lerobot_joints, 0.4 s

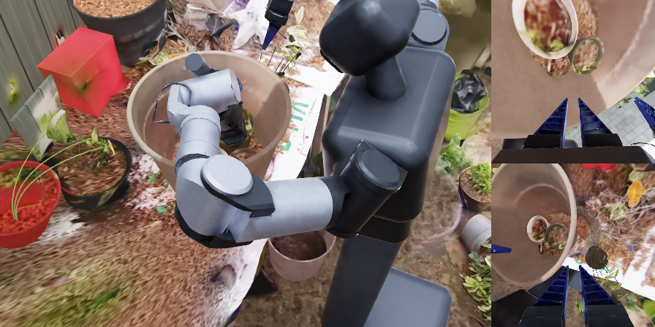R joints 66 -117 -94 -115 -125 70 -67, 351 -225 326, 27 38 -88, 29 -91 -30, 22. L joints 63 145 90 -116 131 55 1, 305 24 288, 0 -49 -87, 50 -76 42, 23. Camera -43 785 1269, 24 -55 -80, -92 -40 -1
{"right_j1.pos": 65.6, "right_j2.pos": -117.3, "right_j3.pos": -94.4, "right_j4.pos": -114.7, "right_j5.pos": -124.6, "right_j6.pos": 70.0, "right_j7.pos": -66.8, "right_grip.pos": 22, "left_j1.pos": 63.0, "left_j2.pos": 144.9, "left_j3.pos": 89.6, "left_j4.pos": -116.2, "left_j5.pos": 130.7, "left_j6.pos": 54.8, "left_j7.pos": 1.4, "left_grip.pos": 22}

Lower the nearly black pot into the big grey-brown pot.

{"right_j1.pos": 65.6, "right_j2.pos": -117.3, "right_j3.pos": -94.4, "right_j4.pos": -114.7, "right_j5.pos": -124.6, "right_j6.pos": 70.0, "right_j7.pos": -66.8, "right_grip.pos": 22, "left_j1.pos": 54.8, "left_j2.pos": 131.9, "left_j3.pos": 95.7, "left_j4.pos": -123.3, "left_j5.pos": 139.5, "left_j6.pos": 65.3, "left_j7.pos": -3.9, "left_grip.pos": 22}
